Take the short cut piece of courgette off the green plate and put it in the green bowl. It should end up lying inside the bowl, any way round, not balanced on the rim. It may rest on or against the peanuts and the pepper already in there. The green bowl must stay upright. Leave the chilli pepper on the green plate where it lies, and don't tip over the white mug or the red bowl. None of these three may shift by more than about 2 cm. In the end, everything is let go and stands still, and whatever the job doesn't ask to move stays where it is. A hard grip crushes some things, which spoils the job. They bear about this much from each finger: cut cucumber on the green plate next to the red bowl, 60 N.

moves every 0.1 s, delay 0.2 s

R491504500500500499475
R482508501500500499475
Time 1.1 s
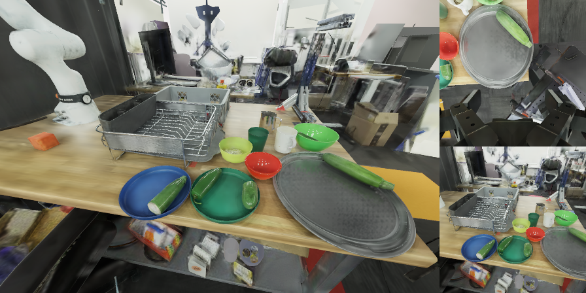C532 R598499320500600498597500477085

R460519502500499497475
R440529503499499496490
R422539503499498494484
R410546502499498492500
R403551502499497490500
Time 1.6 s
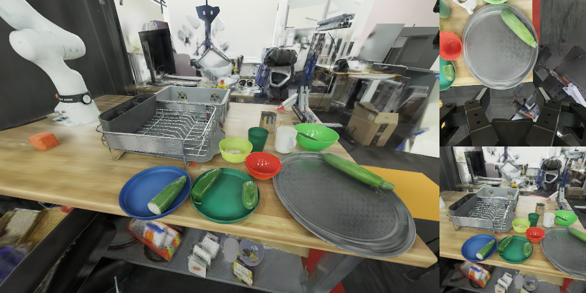C532 R588504321502600498597498478060

R399553502499497489500
R397556502499496488500
R397558502499496487500
R398561502499496486500
R400563502499496486500
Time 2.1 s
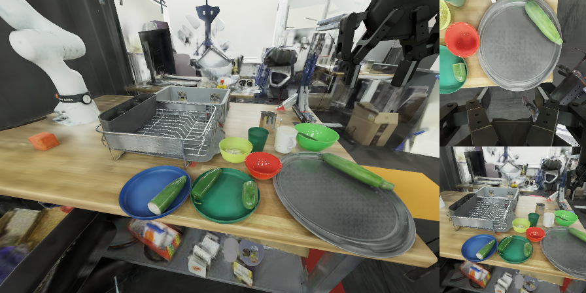C532 R558519323513599497597487481060

R402567501499496486500
R405570501499497487500
R413574500499497487500
R420578500499497488500
R439576499499497489500
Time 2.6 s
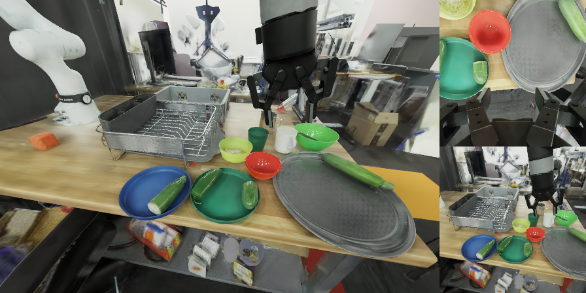C532 R531535324525597496595474484060

R455573498499497491500
R474559498499498493500
R488547498499498494500
R495532498499499496500
R499520498
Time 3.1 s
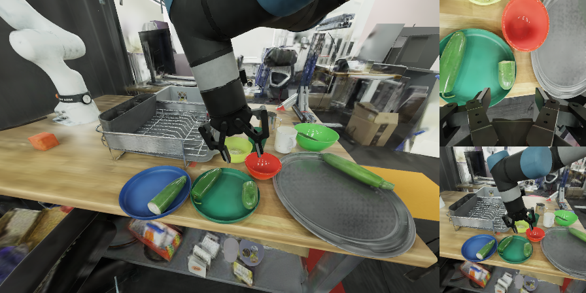C532 R513558325536593496593464487060

R500511498
R500506499
R500504499
R500503499
hold
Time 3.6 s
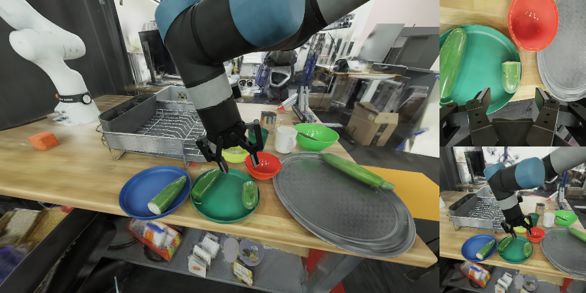C532 R513562324537593496592462488060

hold
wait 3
R503507500
R505515499
R511532498500501500500
R517547498
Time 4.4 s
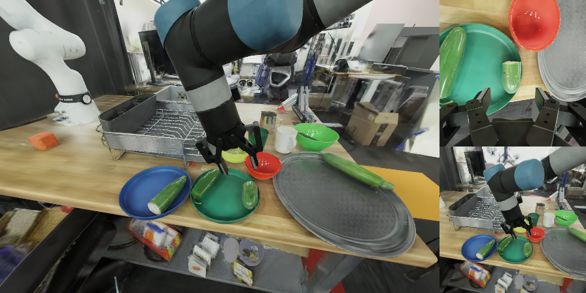C532 R513563324538592496592462488060

R520552498500502500500
R521552498
R518543498
R515534498
R512525499
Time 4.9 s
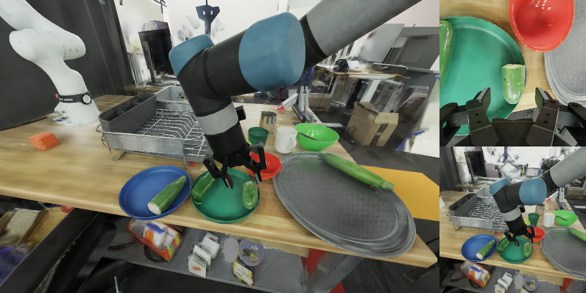C532 R517576323537593496592462487060

R509518499
R507512500
R505508500
R504505500
R503503500
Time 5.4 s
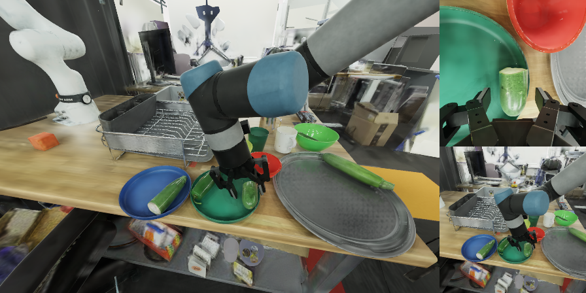C532 R520583323537593496592462486060

R503502501
R502501501
hold
hold
hold
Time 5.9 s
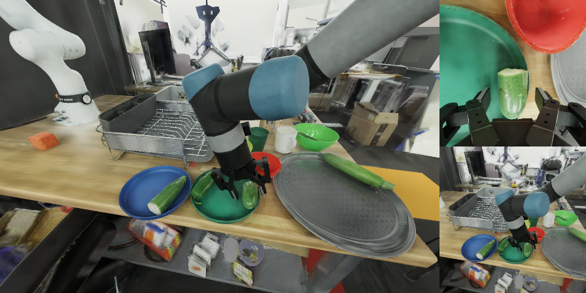C532 R521584323538593495592462486060

hold
hold
R500500499500500500460
R500500499500500500460
R500500499500500500460
R500499500
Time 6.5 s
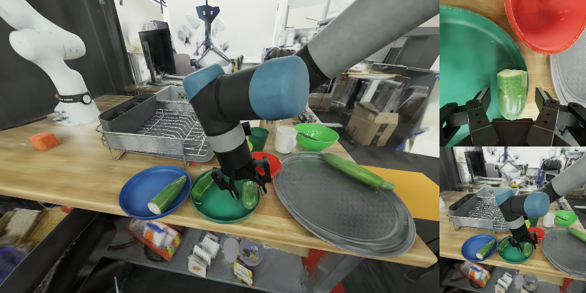C532 R521584323538593495592462486060

R499499500500500500460
R499499500500500500463
R499499500500500500467
R499499500500500500467
R499499500500500500467
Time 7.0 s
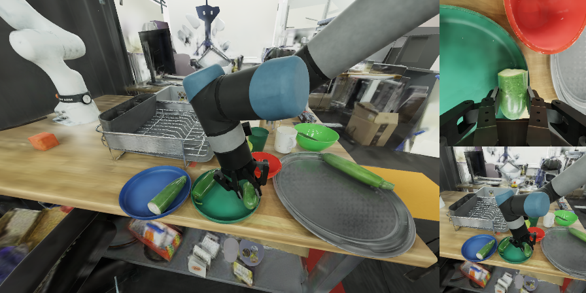C532 R521584323538592495591462487033

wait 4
R498492500
R497485501
R496463504
R495443507
R506426516500500502490
R518414524501500504490
R539419536501500506490
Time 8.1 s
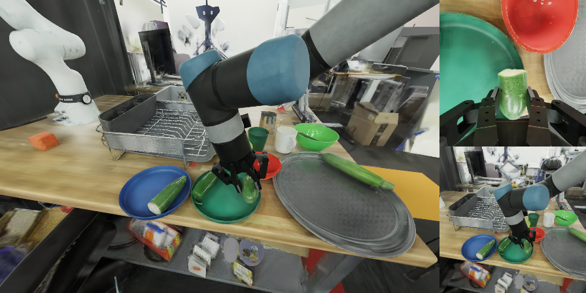C532 R520577324538592495591462487033

R556426546502500508490
R571442553502500511490
R582456557502501512490
R589470559502501514490
R593480560502500515490
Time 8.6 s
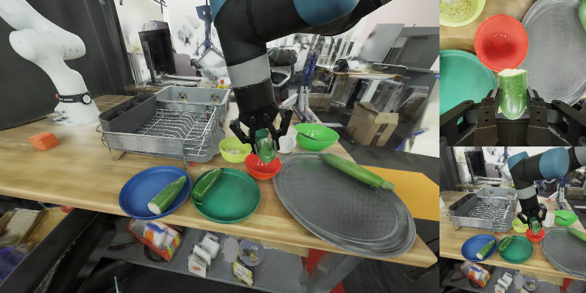C532 R531554335532595496594468486033

R595488561502500516490
R596494561503500516490
R596500561503500515490
R597504560503500515490
R594508558503500513490
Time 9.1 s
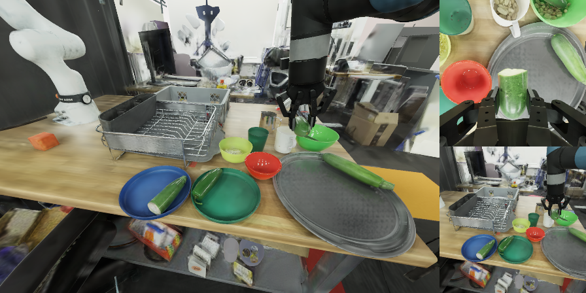C532 R559548353517599497597483486033

R591511557502500512490
R580512550502500509490
R570513544501500507490
R554513534501500504490
R541512526
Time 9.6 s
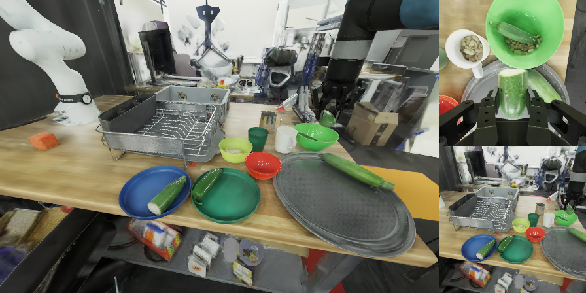C532 R585550371504600500599496485033

R527508517
R517505510
R510503506
R505502503
R503501502
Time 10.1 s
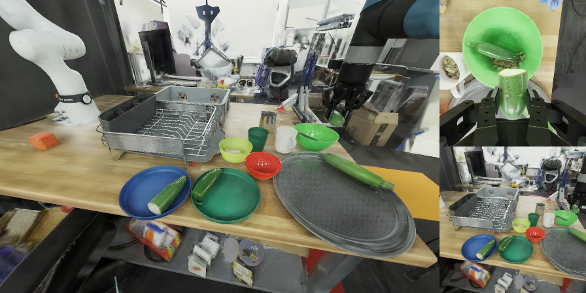C532 R597553378501600500599499485033

R502501501
R502501501
hold
hold
hold
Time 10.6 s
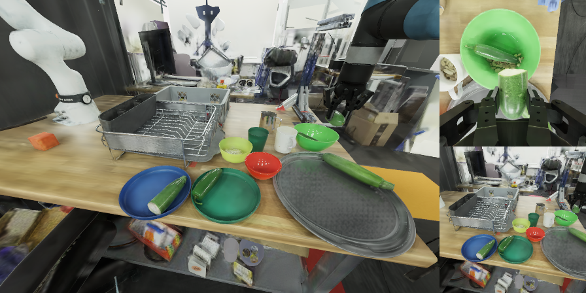C532 R598554378501600501599499485033

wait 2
R500504506
R502507513
R504518525
R506528536
R506541537
R505551535
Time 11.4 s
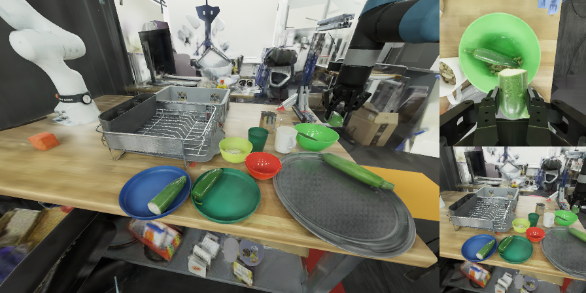C532 R599557382501600500599499485033

R504550525
R503547517
R502538510
R501530506
R500522503
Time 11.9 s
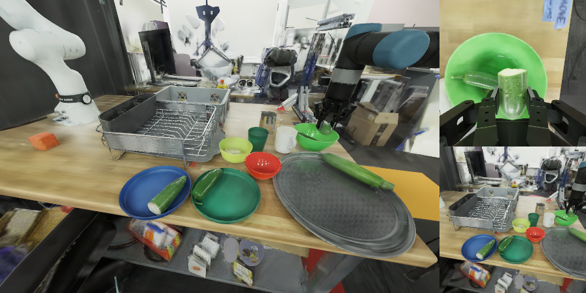C532 R600569390501600500599499485033

R500516501
R500511500
R500507499
R500504499
R500502499
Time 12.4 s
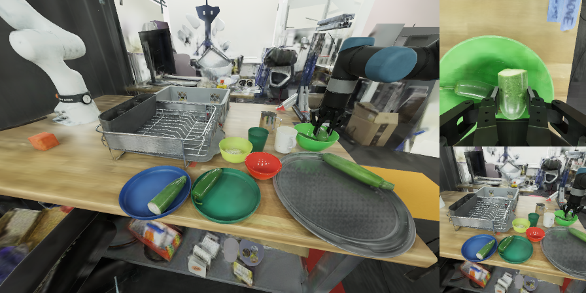C532 R600576391501600501599499485033

hold
R500501499500500500519
R500501499500500500519
R500500499500500500519
R500500500500500500519
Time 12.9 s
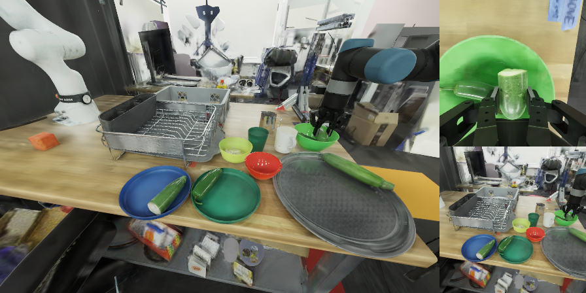C532 R600576391501600501599499485033

R500499500500500500519
R500499500500500500505
R500491500
R500482500
R500460500
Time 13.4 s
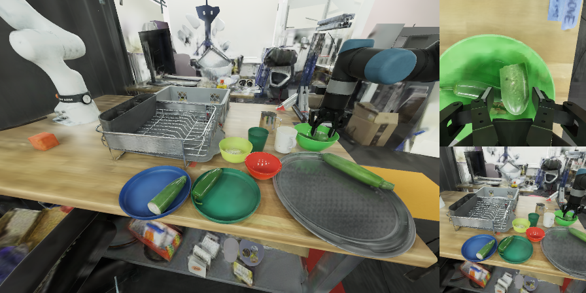C532 R600577391501600501599499485052

R500440501
R500430502500500500533
R500425502500500500533
R500436502500500500533
R500447502501500500533
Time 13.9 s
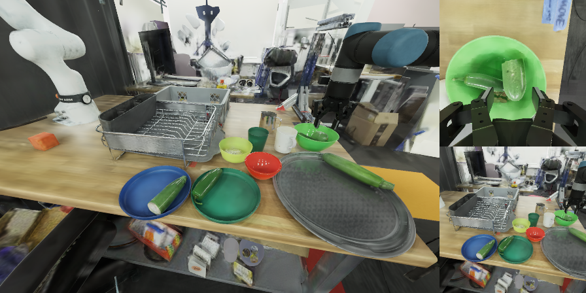C532 R600565391501600500599499485052

R500464501501500500525
R500476501501500500510
R500486501
R500491502
R500493502
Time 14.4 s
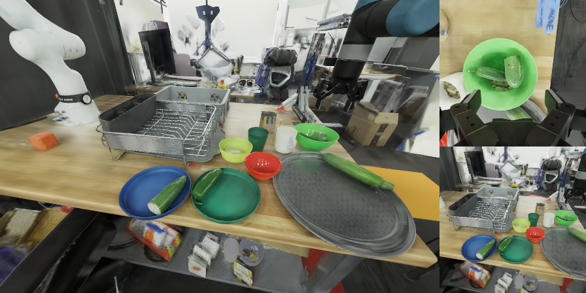C532 R600552391501600500599499485085

R500494502
R500495502
R500497501
hold
hold
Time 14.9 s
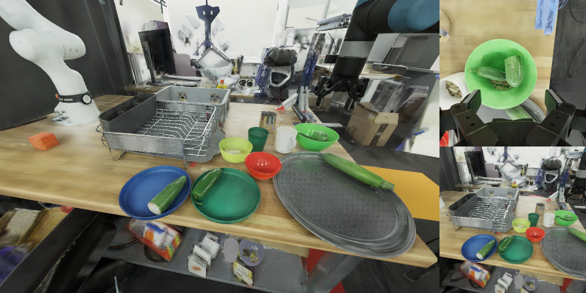C532 R600550391501600500599499485085

hold
hold
hold
hold
hold
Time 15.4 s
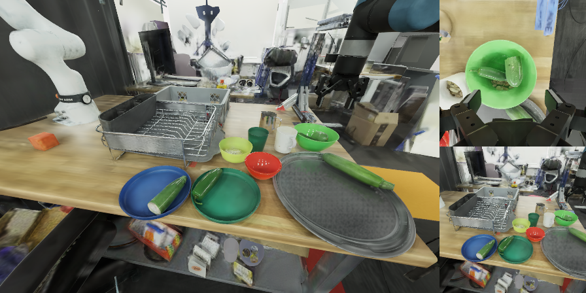C532 R600550391501600500599499485085

hold
hold
hold
hold
hold
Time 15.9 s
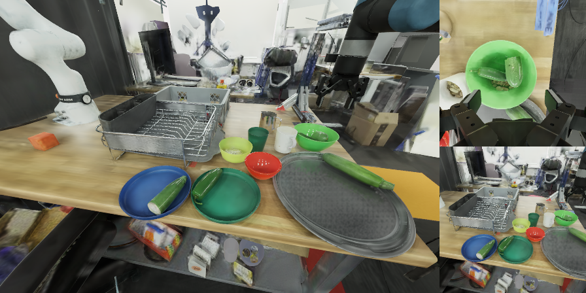C532 R600550391501600501599499485085

hold
hold
hold
hold
hold
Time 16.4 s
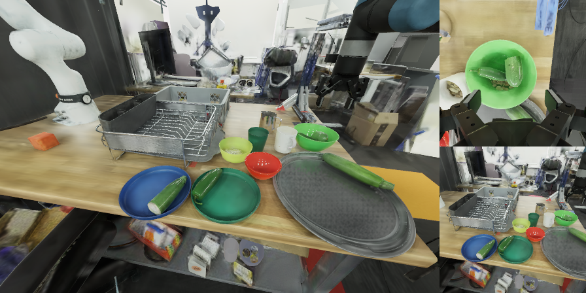C532 R600550391501600500599499485085

done
